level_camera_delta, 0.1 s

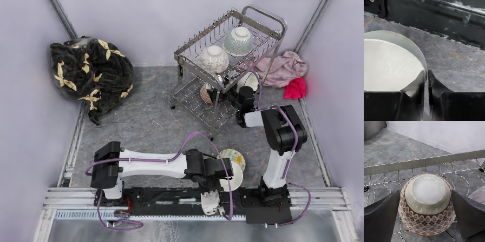R 137 818 657, -57 4 82, 82 2 57, 78. L 93 843 218, 32 94 -9, -94 30 -17, 4. Camera 954, -3 87 50, 100 3 0

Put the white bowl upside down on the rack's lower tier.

R511471472511499510501 L530477482509514469496
